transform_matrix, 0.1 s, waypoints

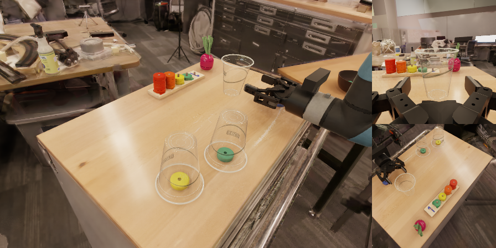R 552 -125 65, 100 -7 0, -7 -100 0, 85. Camera 332 437 349, 51 -60 -61, -75 -66 4
matrix: 0.001 -0.073 0.997 0.552 -0.001 -0.997 -0.073 -0.125 1.000 -0.001 -0.001 0.065; gripper: 0.085

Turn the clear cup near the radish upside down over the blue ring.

matrix: 0.004 -0.075 0.997 0.613 -0.011 -0.997 -0.075 -0.130 1.000 -0.011 -0.005 0.051
